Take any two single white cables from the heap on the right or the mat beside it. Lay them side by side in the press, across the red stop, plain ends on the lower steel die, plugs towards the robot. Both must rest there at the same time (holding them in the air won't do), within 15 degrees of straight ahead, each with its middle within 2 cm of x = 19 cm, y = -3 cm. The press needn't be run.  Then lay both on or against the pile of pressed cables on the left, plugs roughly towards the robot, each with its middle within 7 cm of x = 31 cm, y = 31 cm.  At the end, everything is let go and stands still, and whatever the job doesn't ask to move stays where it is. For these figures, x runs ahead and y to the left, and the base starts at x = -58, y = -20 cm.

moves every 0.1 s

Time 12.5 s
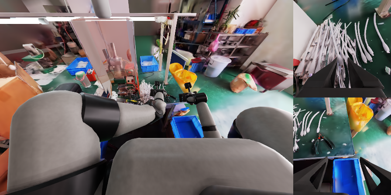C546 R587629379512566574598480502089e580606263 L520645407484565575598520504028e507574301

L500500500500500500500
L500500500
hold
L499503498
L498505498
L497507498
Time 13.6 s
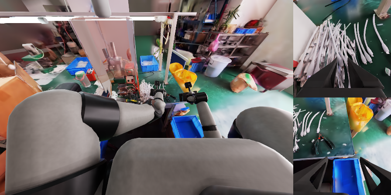C546 R587628379512566574598480502089e580605263 L520644408485564575598520503028e506573302

hold
L499503499
L498503498
L498503499500500500495
L499503499500500500495
L500503498499500500490
L501503498499500500490
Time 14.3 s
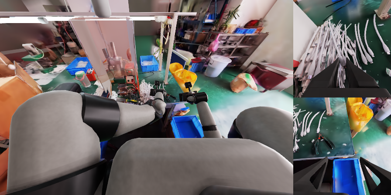C546 R587628379512566574598480502089e580605263 L520644408484563576598520504017e507574301

L501503499499500499490
L500503499500500499493
L499501500500500500494
L501503499500501500495
L501502499500500500495
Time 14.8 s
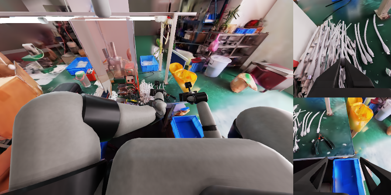C546 R587628379512566574598480502089e580605263 L520644408484564576598519504011e508576299

L500503498499500500495e497499503
L499493497501502498505e508532475
L500486495503504496500
L492483480504507491500e502559446
L483486468502510491500e485557447
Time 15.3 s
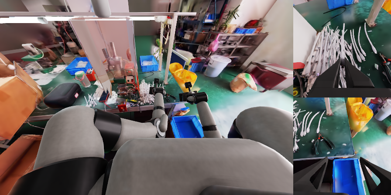C546 R587628379512566574598480502089e580605263 L520635405497561579599511495011e509590286

L476492466501510494500
L473498469500509497500
L476494472501509498500
L486492483502506499500
Re500501500 L494496494e484508495
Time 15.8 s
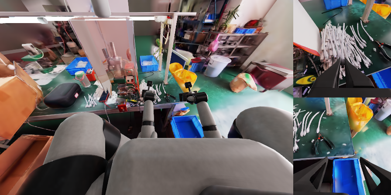C546 R587628379512566574598480502089e580605263 L509633392511561579598505482011e498605270

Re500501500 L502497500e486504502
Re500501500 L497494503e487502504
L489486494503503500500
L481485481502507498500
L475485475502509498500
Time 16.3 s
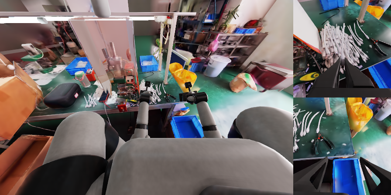C546 R587628379512566574598480502089e580605263 L505629386519560578597503475010e488608267

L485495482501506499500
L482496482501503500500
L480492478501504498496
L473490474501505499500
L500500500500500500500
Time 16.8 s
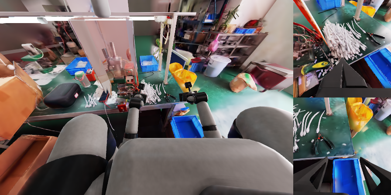C546 R587628379512566574598480502089e580605263 L496628376525560576595500468000e478612258

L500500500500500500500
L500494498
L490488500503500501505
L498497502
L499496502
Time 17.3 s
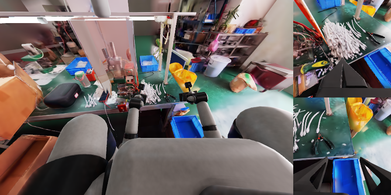C546 R587628379512566574598480502089e580605263 L496627376526560576595500467000e478612258

L500497502
L500497502
L503499503501499503514
L506502504501498505506
L511505507500496509506
L514507510499494512500
L517506511499494513510
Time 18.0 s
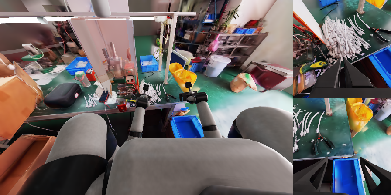C546 R587628379512566574598480502089e580605263 L501632378514564575595512472010e481611261

L514505510500494513507
L510503508500495510500
L509501507500496508507
L507500507501496507507
L507500506501497506500
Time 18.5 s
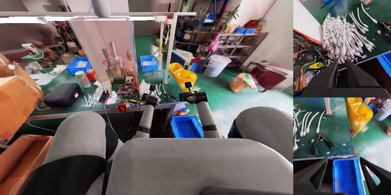C546 R587628379512566574598480502089e580605263 L507635380499567574594527478021e488609266

L505500505501498506500
L505497505501498505500
L505497505501498504500
L505498506501498505500
L505498505501498504500
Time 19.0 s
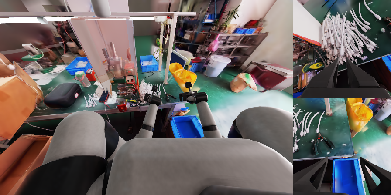C546 R587628379512566574598480502089e580605263 L509637381492567574592533480021e491607268

L503496504502499502500
L500494503
L499496502
L499495503
L500495502
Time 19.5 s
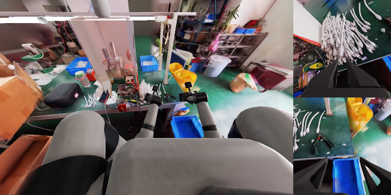C546 R587628379512566574598480502089e580605263 L509637381491567574592534480021e492607269

L500497502
L500498502
hold
hold
hold
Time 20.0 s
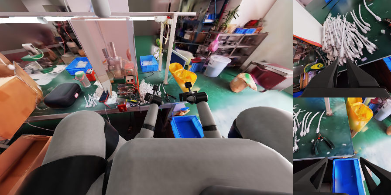C546 R587628379512566574598480502089e580605263 L509636382491566575592535481021e492607269

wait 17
L500502502
L500503505
L501504506
L499505506499500500500
L500505506
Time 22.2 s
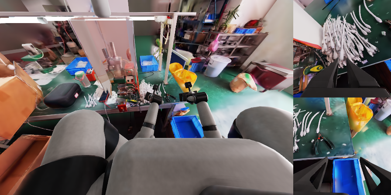C546 R587628379512566574598480502089e580605263 L510636384490566575591535481021e492606271

L500504506
L500505505
L500507505498500499500
L500508504
L500507503
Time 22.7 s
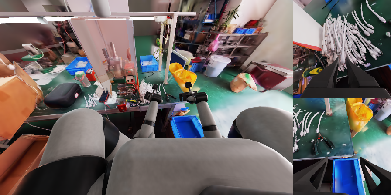C546 R587628379512566574598480502089e580605263 L509637387490566574591536481021e493605273

L500509502
L500511501e505501498
L500510500
L500509499
L500515496
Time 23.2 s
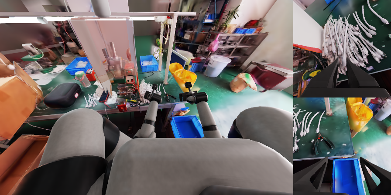C546 R587628379512566574598480502089e580605263 L508638389489565575591536482021e494604274

L500515496
L500513497
L500513497
L500514497
L500513497
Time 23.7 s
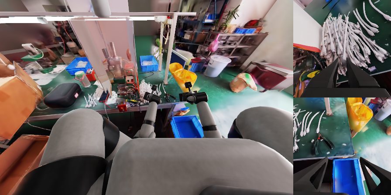C546 R587628379512566574598480502089e580605263 L507641390489565575591536481021e494604274

L499513497
L500513497
L500514497
L499514497
L498514496
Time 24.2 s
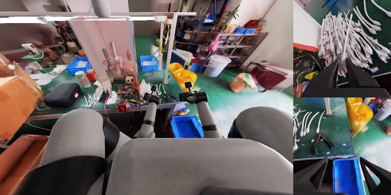C546 R587628379512566574598480502089e580605263 L507643390490565575591536481021e494604274

L499513496
L500512496
L500511496
L500510496
L500509496
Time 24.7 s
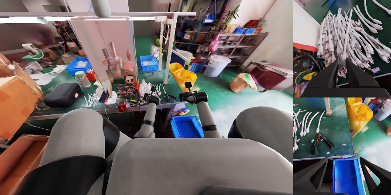C546 R587628379512566574598480502089e580605263 L506644390490565575591536481021e494604274

L500509496
L500508496
L501507496
L501506497
L501505498
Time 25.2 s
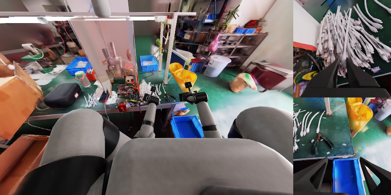C546 R587628379512566574598480502089e580605263 L506645390490566575592535481021e494604274

L501504498
L501503498
L501502499
L501502500
L500500500
L500500500
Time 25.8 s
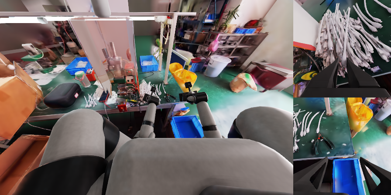C546 R587628379512566574598480502089e580605263 L506646390491566574592535481021e494605274

hold
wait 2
L500499501500500500495
L500499501500500500495
L499499501501500500491
L499499501501500501492
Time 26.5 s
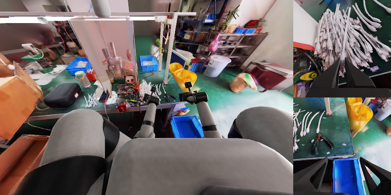C546 R587628379512566574598480502089e580605263 L507646389491567574592534480012e494605274

L499499501501500501494
L499499501501500501495
L499499501501499501495
L499500500500500500495
L499495499500501497505
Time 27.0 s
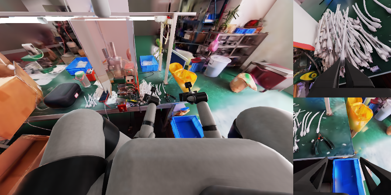C546 R587628379512566574598480502089e580605263 L507646389492567574592534480011e493605273

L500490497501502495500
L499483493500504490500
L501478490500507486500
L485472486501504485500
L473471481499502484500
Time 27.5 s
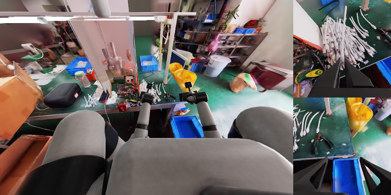C546 R587628379512566574598480502089e580605263 L503633385511565575596514474007e487608268

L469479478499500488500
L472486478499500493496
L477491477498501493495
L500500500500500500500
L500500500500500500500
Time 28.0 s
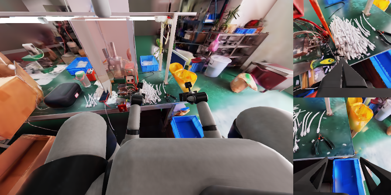C546 R587628379512566574598480502089e580605263 L493628378516566574597504474000e480611262

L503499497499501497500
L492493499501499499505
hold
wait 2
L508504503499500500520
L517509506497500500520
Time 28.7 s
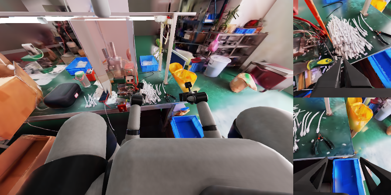C546 R587628379512566574598480502089e580605263 L494629377518566573597503474012e481611262

L522511509497499499513
L520506510498498500500
L516505509
L514502508499499500500
L510501507
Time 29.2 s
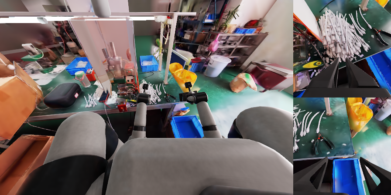C546 R587628379512566574598480502089e580605263 L502634380517570569597500476019e487609266

L509500507
L508501505500500500500
L507500505
L507499506500499500500
L507500506
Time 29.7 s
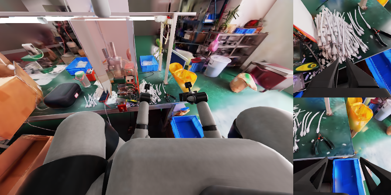C546 R587628379512566574598480502089e580605263 L506636381517571568597499476019e490608268

L506499505
L503497504
L501497503
L501497503
L501497503
L501497503
